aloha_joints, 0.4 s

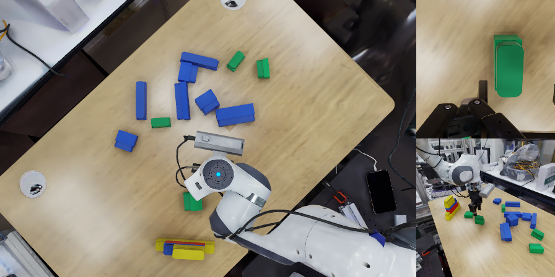R joints 6 8 7 -137 -1 146 -111, 491 112 103, 0 -1 -100, -83 -56 0, 61. Camera 520 119 1339, 5 -5 -100, -71 -70 0
[0.100, 0.141, 0.126, -2.385, -0.024, 2.547, -1.936, 0.69]

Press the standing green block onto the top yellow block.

[0.093, 0.157, 0.129, -2.370, -0.008, 2.544, -1.963, 0.69]
